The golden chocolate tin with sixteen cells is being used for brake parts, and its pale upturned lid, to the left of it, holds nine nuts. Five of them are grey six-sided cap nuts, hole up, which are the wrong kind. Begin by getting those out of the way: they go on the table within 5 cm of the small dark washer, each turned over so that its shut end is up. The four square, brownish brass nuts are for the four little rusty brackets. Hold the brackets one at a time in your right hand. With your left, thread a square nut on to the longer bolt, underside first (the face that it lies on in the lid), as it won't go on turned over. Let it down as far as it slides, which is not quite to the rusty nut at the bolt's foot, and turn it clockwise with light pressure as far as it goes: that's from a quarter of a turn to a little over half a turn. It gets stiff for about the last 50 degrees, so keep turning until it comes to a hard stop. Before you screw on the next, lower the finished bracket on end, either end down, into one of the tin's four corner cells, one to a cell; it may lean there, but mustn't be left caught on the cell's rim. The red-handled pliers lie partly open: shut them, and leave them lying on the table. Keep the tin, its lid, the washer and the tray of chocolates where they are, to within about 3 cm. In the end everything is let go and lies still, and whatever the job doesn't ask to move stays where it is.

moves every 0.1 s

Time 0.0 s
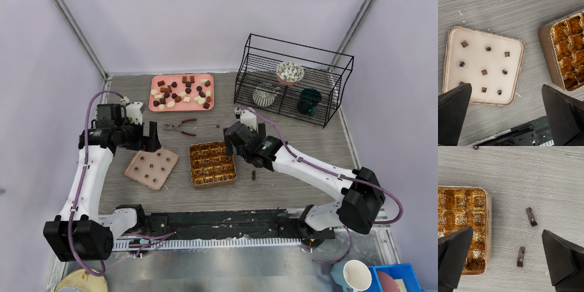C563 R521695354497568574599492511088 L437692352532578553594480473088

L503515497500502503460
L505529494501505506460
L508541492502507508460
L507526498505507506480
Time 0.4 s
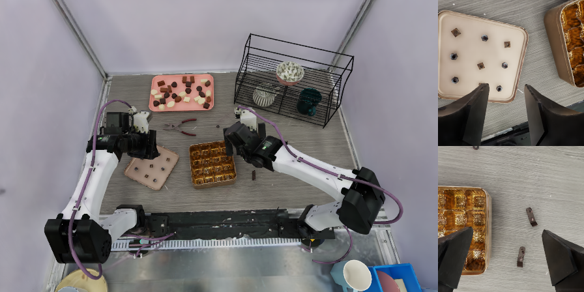C563 R521695354497568574599492511088 L439703347531583547594482471040

L506521505508507507485
L505522509510507508494
L508532505509509509500
L506524505508507507500
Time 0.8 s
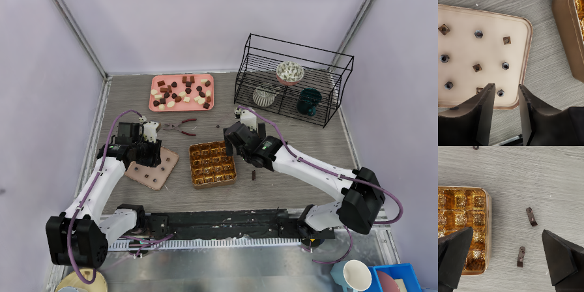C563 R521695354497568574599492511088 L440714344528584545593488464030

L504518509509506506500
L504513512510505505500
L505516510509506505500
L505515508507506505500
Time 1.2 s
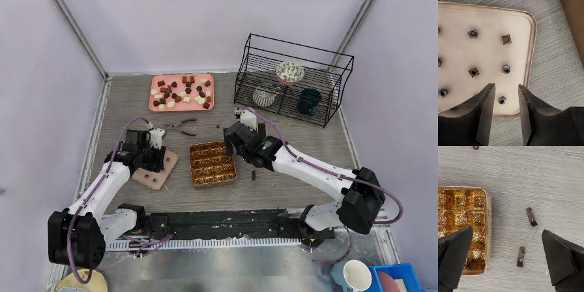C563 R522695354497568574599492511088 L441721344526585546592493460030

L504508510507504503500
L503506511507503502500
L503507510506503501500
L503508509505503501500
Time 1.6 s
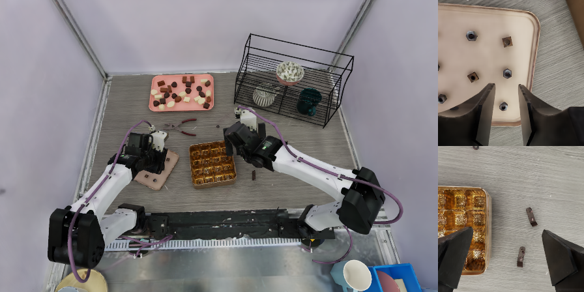C563 R522695354497568574599492511088 L441724344525584548591496459030

L504508508505503501500
L504506508505503501500
L504506508505503501500
L504504508504503501500
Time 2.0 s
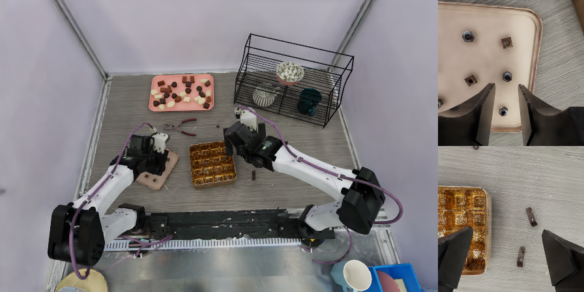C563 R522695354497568574599492511088 L441727344525584548591497459030

L503502508504502501500
L503500507504502501500
L503499507504502501500
L503499506504502500500
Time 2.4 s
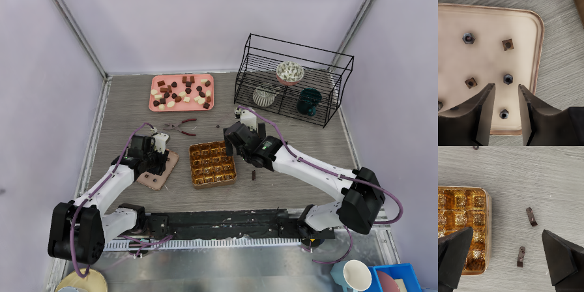C563 R522695354497568574599492511088 L441728345524584549591497459030

L504498506504502500500
L503499505503502500500
L503498505503502500500
L502498504
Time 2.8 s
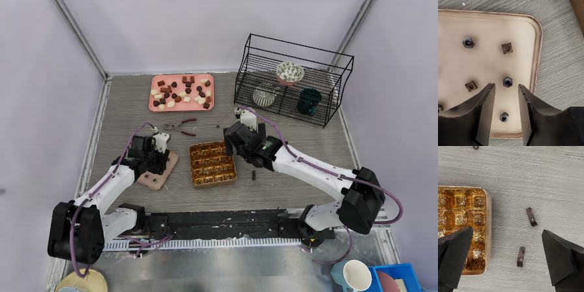C563 R522695354497568574599492511088 L442728346525583550591498458030

L501499502
hold
hold
hold
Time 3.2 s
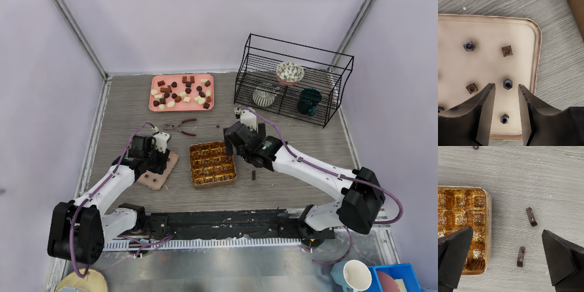C563 R522695354497568574599492511088 L442728346525582551590499457030

hold
L500504499
L500507499
L500509499
L501509500
L501508501
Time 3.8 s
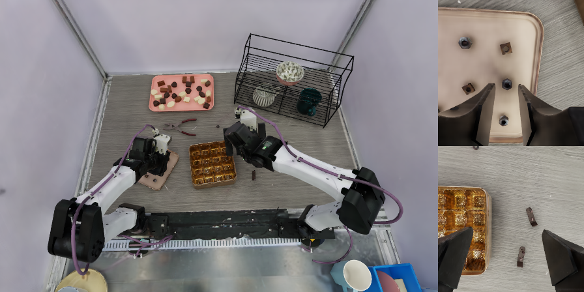C563 R522695354497568574599492511088 L442731345525583550590499457030

L501505502500501500500
L501504502
L501504503
L501502503
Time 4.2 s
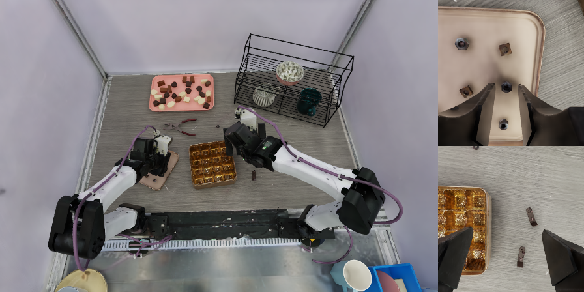C563 R522695354497568574599492511088 L442732345525583549590499456030

L501501502
hold
hold
hold
hold
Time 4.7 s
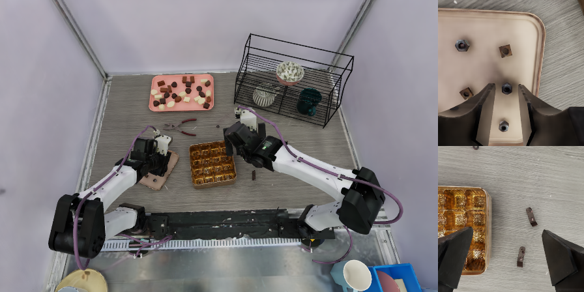C563 R522695354497568574599492511088 L442733346525583550590499456030

R501497500503499503460 L500500500500500499470
R502493500505498506460 L500500500500500499470
R502490499508497510460 L500500500500500500481
R500481502511496513480 L500500500500500500489
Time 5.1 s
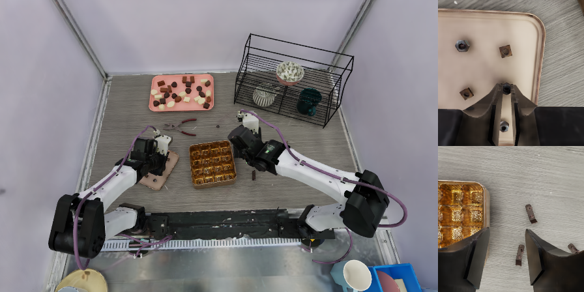C563 R523697352495567574599494512041 L442733346525583550590499456011

R498476505513496515485 L500500500500500499489
R497476507513495515494 L500500500500500499489
R496478506513495514500 L501487505506500498490
R496478506513495514500 L503474510513500497490
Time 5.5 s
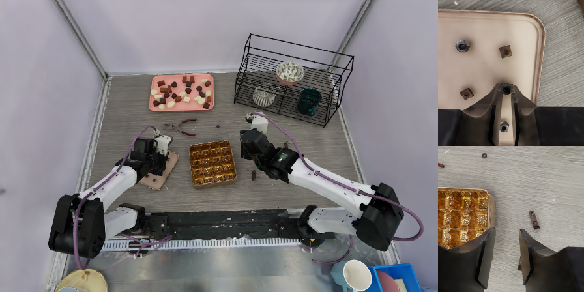C563 R525693351485559580599505515031 L442732346526582551590499456011

R496477505513495514500 L515466514509499491490
R496476506513495514500 L526464516503497485490
R495478506511496511500 L528474513496497485490
R495479506511495511500 L535471514492497481490
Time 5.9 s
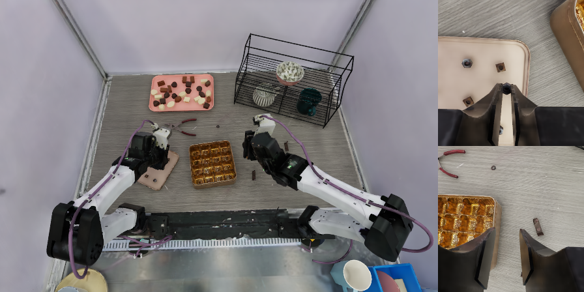C563 R526690351478550583597514518031 L447724351532576556590493457011

R495479505511495511500 L538472510489497479490
R497482504510496510500 L533473508491497482490
R497479504511496511500 L537471508489498480490
R496477504512495512500 L540472506486498479490
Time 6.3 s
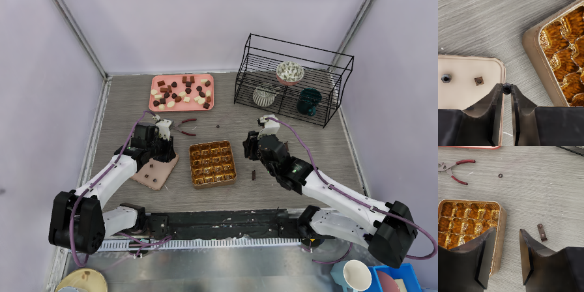C563 R527689351472544585596520521031 L456718354543575551588476460011

R497480504510496510500 L533476505488498482490
R497478503511496510500 L537473506487498481490
R496476504512495511500 L539471504486498479490
R497480503511496509500 L533474504488499482490
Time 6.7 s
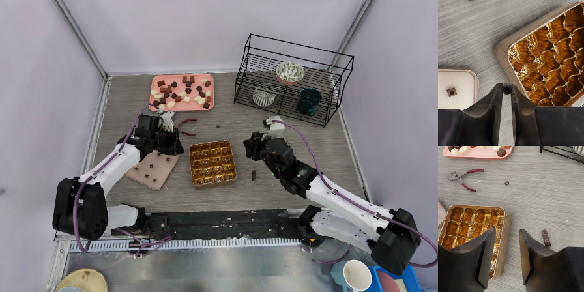C563 R527687351467536587593526525031 L465713357554572544584458465011

R498479503511496510500 L536472504487499481490
R496476503513495512500 L538470503484499480490
R498475502514495513500 L544466504481500477490
R499474502514495514500 L547464505480501476490
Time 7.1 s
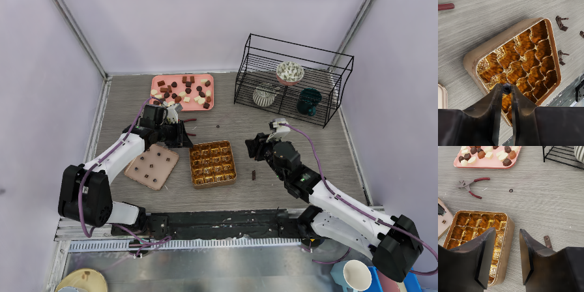C563 R529686351463528589591531528031 L475707359565567535576440473011

R498470502515494514500 L546464502479501476490
R497469502515494515500 L546464500478502476490
R497470501515494515500 L545463499477502476490
R497470499515494515500 L544463499477503476490
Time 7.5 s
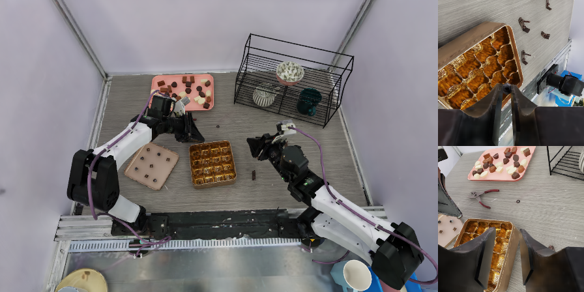C563 R530683352458516589586537534031 L487700361578558523562423486011

R498469499516494516500 L543462500477504477490
R498468499516494516500 L543461501477504477490
R498468499515494517500 L543460501477505477490
R497467498515494516500 L542460500477505478490
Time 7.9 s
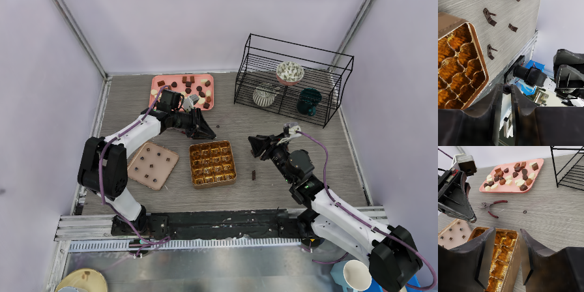C563 R531680352455503589581543540031 L498694362588547509547412504011

R497468498514494515500 L540461500477506478490
R496471498514494514500 L539461500477507479490
R494475500512495512500 L538462500477508480490
R493478501511495511500 L536463500477508481490
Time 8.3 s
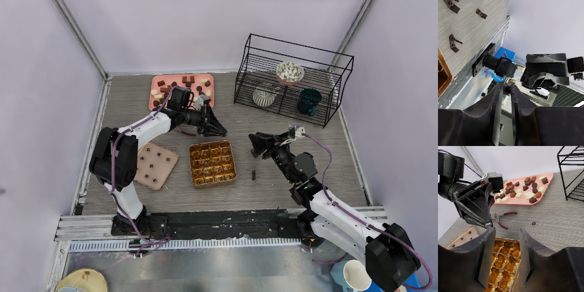C563 R531677352452492587576547546031 L508689362595533497532408523011

R494479500509496509500 L527467499483507485490
R495480501508497507500 L523470499485507486490
R495481500507498506500 L521471500486507487490
R494482501507498505500 L521473500487507488490
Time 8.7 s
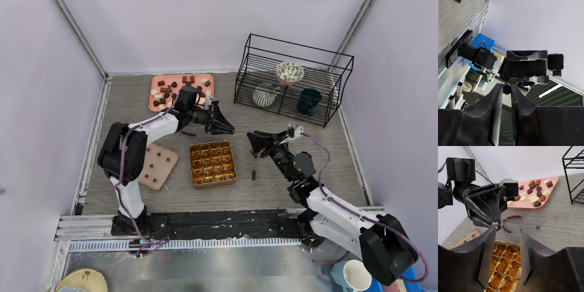C563 R530677354451489587574548547031 L515686362597521489524410537012

R495485501506498504500 L517476499490506490490
R496484502506498504500 L515477499492506492490
R496482501506498505500 L513477499493506492490
R495483501506498504500 L513481499492506493490
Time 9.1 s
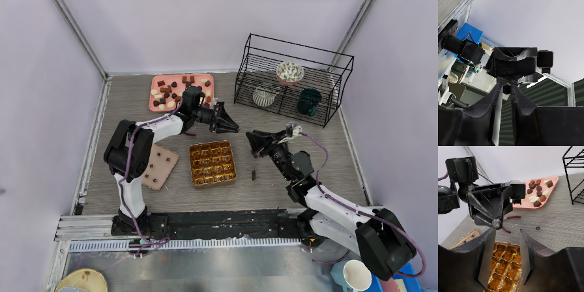C563 R529678355451489587573548548031 L518683362598513484519413545012

R494483501506498504500 L514484499492506493490
R494482501506498504500 L513484499492506494490
R494481502506499505500 L512483499493506494490
R495480501506499505500 L509483499496505495490
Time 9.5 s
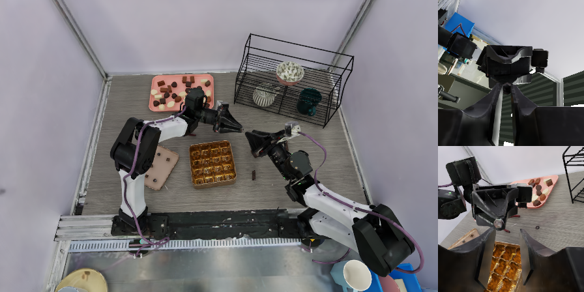C563 R528679355451490587574548547031 L521683362598508480517416552011

R496479500506499505500 L507484500498504496490
R496478499507498505500 L505484500500503497490
R496477498507498505500 L504486500501502497490
R496478498507498505500 L504488500
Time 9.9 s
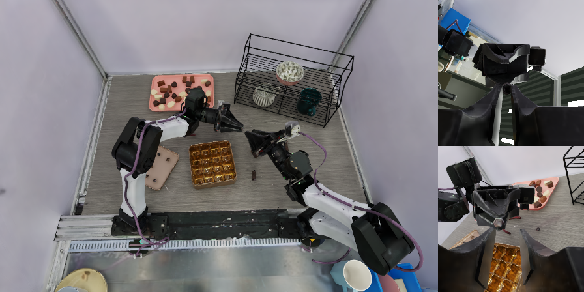C563 R528678355451488586573548548031 L522681362598506479516417553012

R496481499505499504500 L504489500
R497485499504499503500 L504491500
R498489500502499502500 L503494500
R500494501
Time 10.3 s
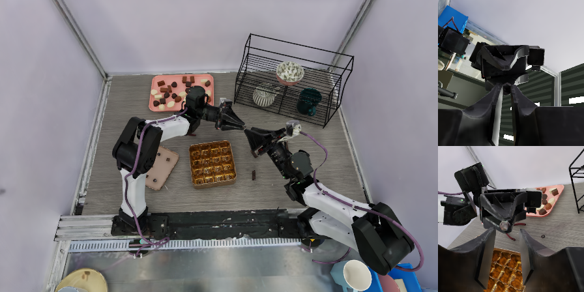C563 R527674355451483585571549551031 L523678362597504478515416552012

hold
L500502500
hold
hold
hold
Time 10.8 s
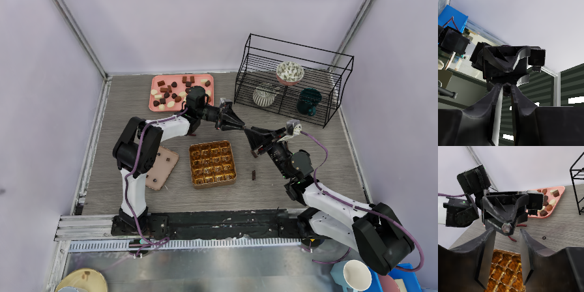C563 R527673355451482585570549551031 L523678362597504477516416552012

hold
R500503500
R500503500
R500503500
R497503502
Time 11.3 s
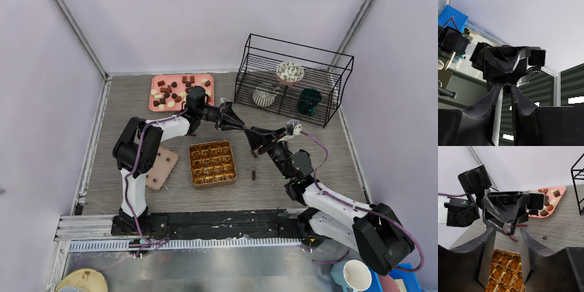C563 R527673355450482585570549552031 L523678362597504477516416552012

R495503503
R494502504
R494503505
R494501504
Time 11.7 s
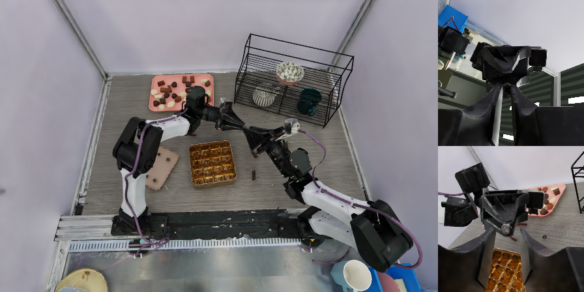C563 R526674356450484585571549551031 L523678362597504477516416552012

R493500504
R494499504
R496496503503501501500
R498495503503502501500
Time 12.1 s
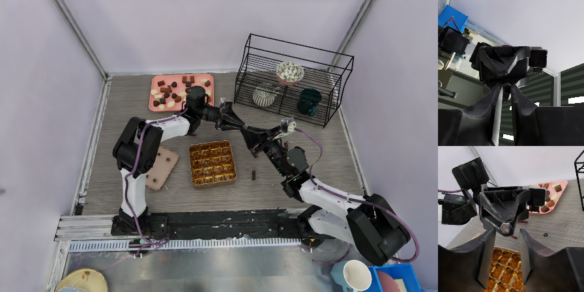C563 R524676357449486585570549551031 L523678362597504477516416552012

R500494501503502501500
R500494501503502501500
R500495501503502501500
R500495501503502501500
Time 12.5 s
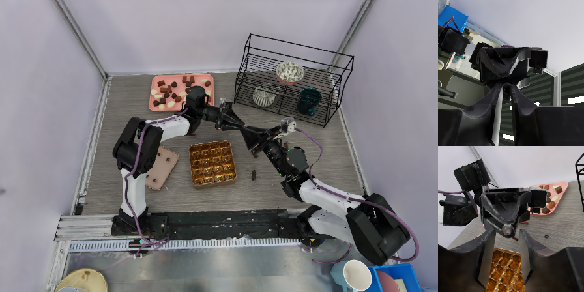C563 R524675357449484584570549552031 L523678362597504477516416552012

R501497501
R501498502
hold
hold
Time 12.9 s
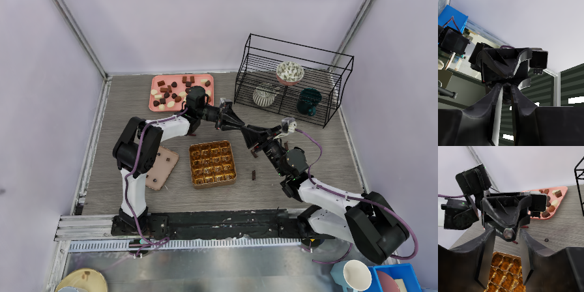C563 R524674358450482585570549551031 L523678362597504477516416552012

hold
hold
hold
hold
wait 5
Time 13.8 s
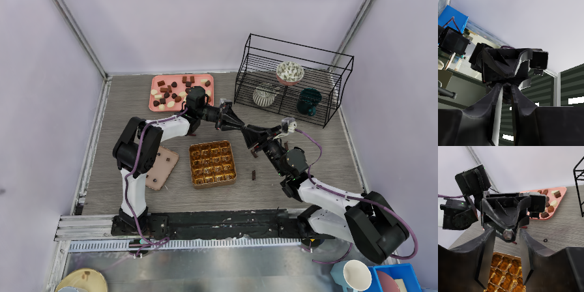C563 R524674358451482585571548551031 L523679362597504478516416552012

R500501499499500500470
R500501499499500500470
R500501499499500500481
R499500499500499500488
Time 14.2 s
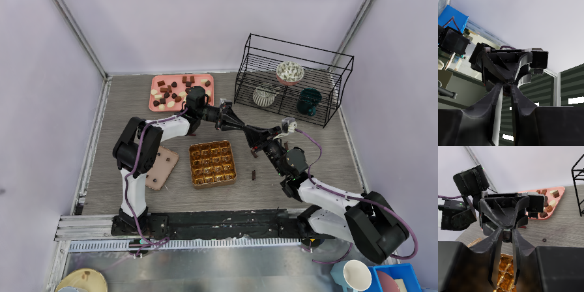C563 R524674358451482586571548551013 L523679362597504477516416552012

R499500499500499500488
R499500499500499500488
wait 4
L500500500500500500519
L500500500500500500519
L500500500500500500517
hold
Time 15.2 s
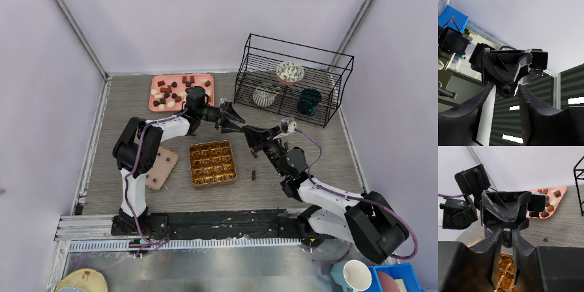C563 R524674358450482585571548551013 L523679362597504478516416552029

hold
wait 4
R509498493 L495501504
R517495486 L491503508
R510504497494501495490 L478507511506497504500
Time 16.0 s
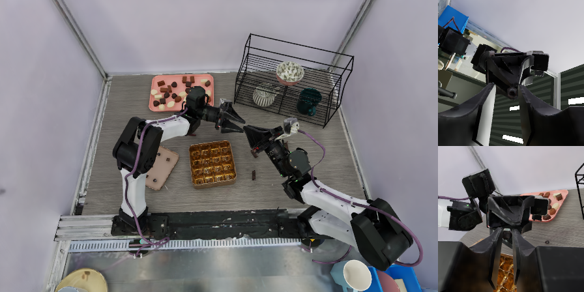C563 R526669355450478584570548554013 L523679362597505478516416552029

R498523512488500488490 L465510513513494507500
R486546530479500481490 L454511513518491510500
R481553538477500477490 L448505512523490511500
R483549537479501477490 L448507508525490513500
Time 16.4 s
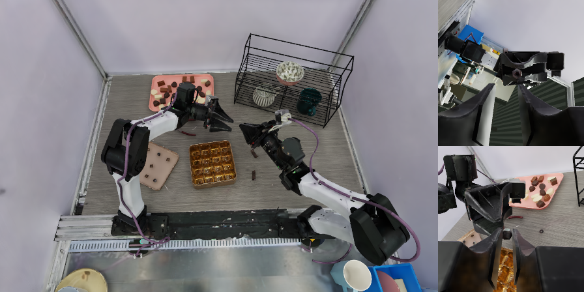C563 R521677362448499585576546546013 L511683366598516488520411541029

R485540534482501478490 L450514505524491516500
R492530523487501483490 L465515503516494513500
R493533523487501482490 L464517502515495513500
R494535524486501481490 L461517502516494514500
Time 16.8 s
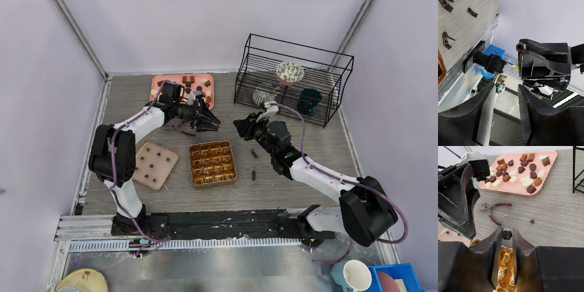C563 R516683371449518584582540541013 L500687367595530499529408526029

R495528522489501485490 L467512502513495511500
R494530523488501484490 L462510501515495512500
R494533522486501482490 L459511502516495514500
R495526521489501485490 L466512500512496512500
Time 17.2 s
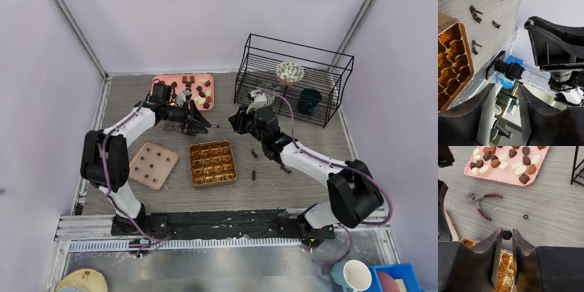C563 R512689378451534580586534538013 L490691367591541509539409515029

R494529523488501483490 L462513500513495514500
R495534521486501481490 L460514500514496515500
R496529519488501484490 L465513499512497513500
R495532520488501483490 L461512500513496514500
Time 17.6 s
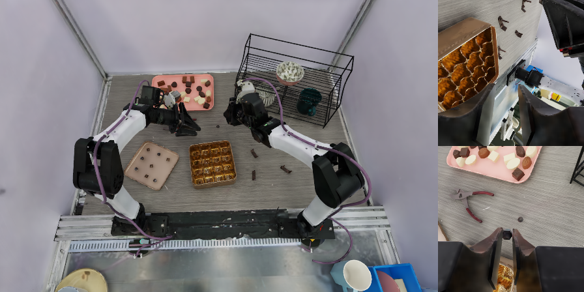C563 R507694386456548576590528535013 L480695367584551518550414506029

R496536517486501481490 L458514499514496516500
R496529516488501483490 L465513498511497514500
R495530518488501482490 L461513498512497515500
R498533515486501481490 L459514497512498517500
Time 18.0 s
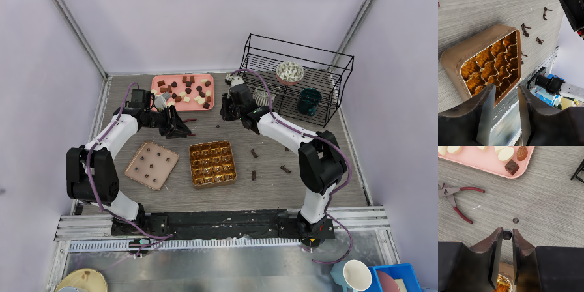C563 R503699393462561570592521532013 L470699366576559527562422497029

R498529515488501483490 L463514496510498515500
R499531514488501483490 L459514495511498516500
R502534509487500482490 L458515494511498517500
R502528508489500484490 L462514494510498516500
